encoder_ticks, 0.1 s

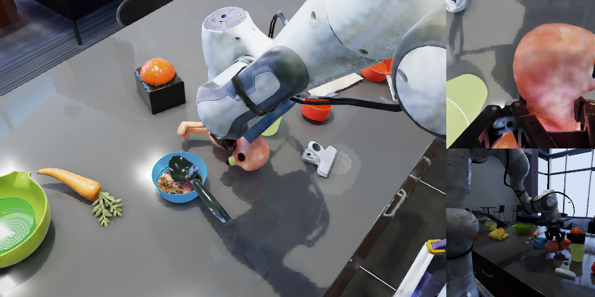R joints 2 9 -18 -131 -10 143 -1, 509 -175 63, -1 -17 -99, 14 98 -17, 44. Camera 128 346 760, 43 -51 -74, -77 -64 0
2070,2145,1842,553,1931,3670,2042,44

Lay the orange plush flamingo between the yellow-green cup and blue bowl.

2073,2162,1842,531,1930,3708,2060,6
